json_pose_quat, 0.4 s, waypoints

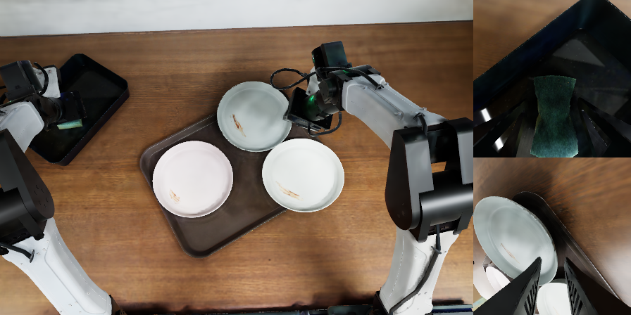R 452 -121 40, 19 34 -92, -23 -90 -38, 33. L 515 438 24, 53 13 -84, 24 -97 0, 73. Camera 69 26 789, 36 -1 -93, -4 -100 -1
{"right": {"position": [0.452, -0.121, 0.040], "rotation": [0.185, -0.971, 0.133, -0.072], "gripper": 0.033}, "left": {"position": [0.515, 0.438, 0.024], "rotation": [0.034, -0.952, -0.114, -0.280], "gripper": 0.073}}

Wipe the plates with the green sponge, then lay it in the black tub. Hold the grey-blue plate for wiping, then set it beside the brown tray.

{"right": {"position": [0.444, -0.123, 0.033], "rotation": [0.179, -0.973, 0.135, -0.060]}, "left": {"position": [0.515, 0.437, 0.024], "rotation": [0.033, -0.953, -0.114, -0.280], "gripper": 0.071}}
